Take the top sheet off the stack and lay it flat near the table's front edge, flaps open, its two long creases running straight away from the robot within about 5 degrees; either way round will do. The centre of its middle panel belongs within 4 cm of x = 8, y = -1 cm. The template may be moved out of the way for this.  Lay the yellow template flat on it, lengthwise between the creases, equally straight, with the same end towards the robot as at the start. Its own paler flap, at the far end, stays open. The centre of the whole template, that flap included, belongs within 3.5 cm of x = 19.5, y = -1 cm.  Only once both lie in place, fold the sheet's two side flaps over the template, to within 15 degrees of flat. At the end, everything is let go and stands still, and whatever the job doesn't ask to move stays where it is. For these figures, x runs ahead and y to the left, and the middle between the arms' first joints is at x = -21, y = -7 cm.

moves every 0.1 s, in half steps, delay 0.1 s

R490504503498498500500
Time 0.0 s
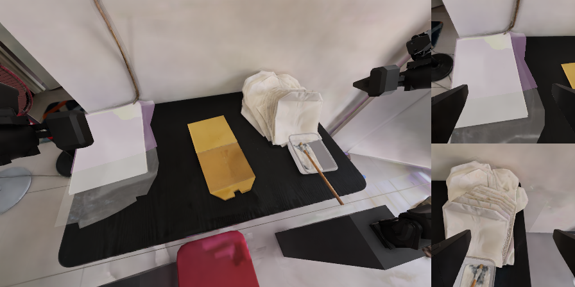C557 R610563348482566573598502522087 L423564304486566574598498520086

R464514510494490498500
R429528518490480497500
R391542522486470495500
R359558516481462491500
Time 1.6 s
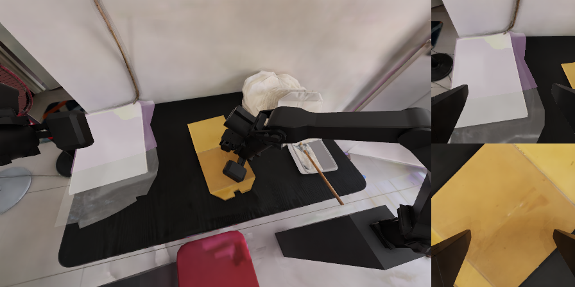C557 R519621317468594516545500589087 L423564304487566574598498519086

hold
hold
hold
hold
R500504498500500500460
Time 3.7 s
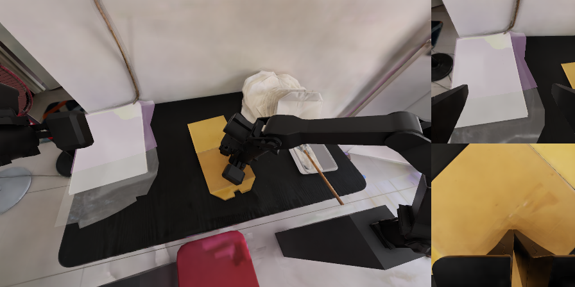C557 R519627317468593516545500589000 L423564304486566574598498520086

R502510500
R500508500
R498508500
R502510502
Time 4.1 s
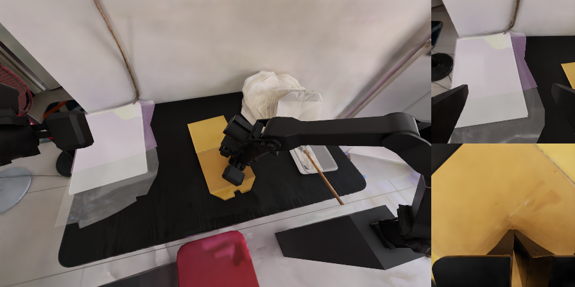C557 R519629317468593516545500589000 L423564304486566574598498520086

R500508502
R500500500
R500500500
hold
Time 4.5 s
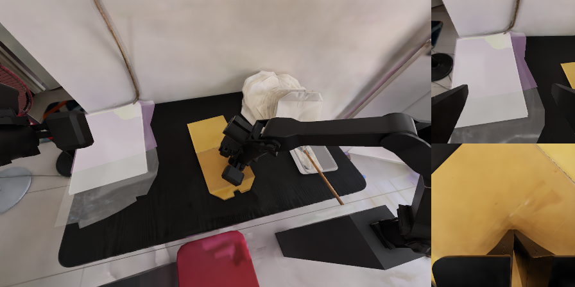C557 R519629317468593516545500589000 L423564304486566574598498520086

hold
hold
R492502500
R484502501
R478500499
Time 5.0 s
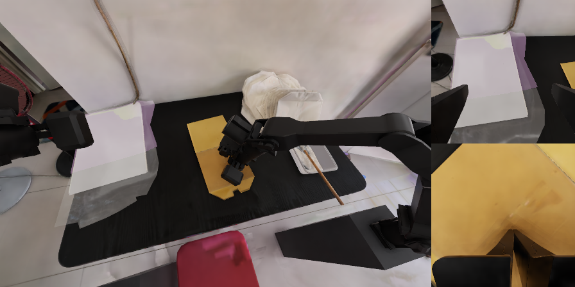C557 R517629317467593516545500589000 L423564304486566574598498520086

R476502497
R476500499
R484500499
R488500501
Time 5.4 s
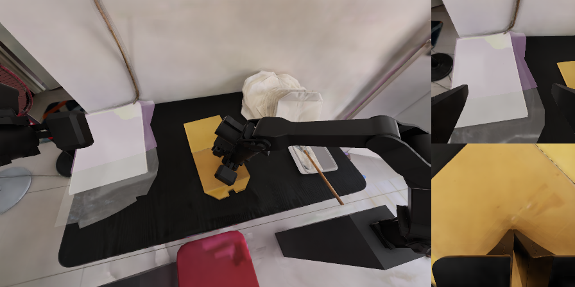C557 R512629317468593516545500589000 L423564304486566574598498520086

R484502501
R482504499
R482508499
R486506499
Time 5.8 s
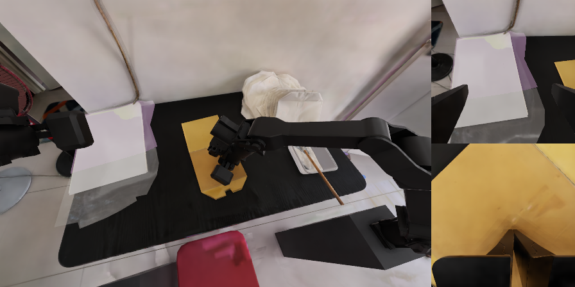C557 R509629317467593516545500589000 L423564304486566574598498520086

R490504501
R492502500
R492504498
R492506496
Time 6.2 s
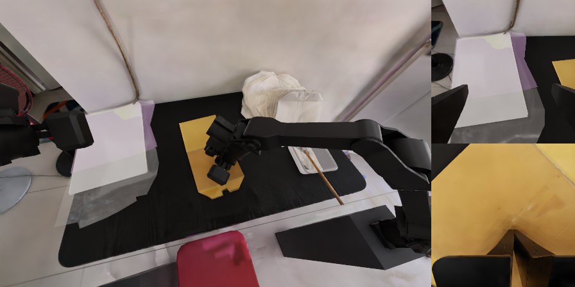C557 R507629318467593516545500589000 L423564304486566574598498520086

R492502498
R492502496
R492502498
R492504498
